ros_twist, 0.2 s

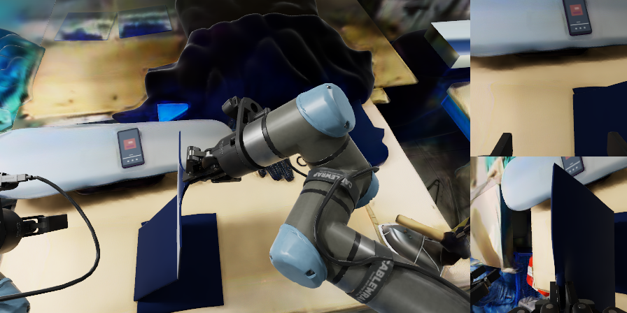R 396 63 503, 20 69 -70, -3 -71 -70, 9. L 379 378 430, 48 -2 -88, -2 -100 1, 87. Camera 77 26 1013, 57 -9 -82, -16 -99 0

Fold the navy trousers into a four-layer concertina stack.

right_twist: {linear: {x: 0.002, y: -0.002, z: 0.005}, angular: {x: 0.00, y: 0.00, z: 0.00}}
right_gripper: {position: 0.000}
left_twist: {linear: {x: 0.000, y: 0.000, z: 0.000}, angular: {x: 0.00, y: 0.00, z: 0.00}}
left_gripper: {position: 0.087}
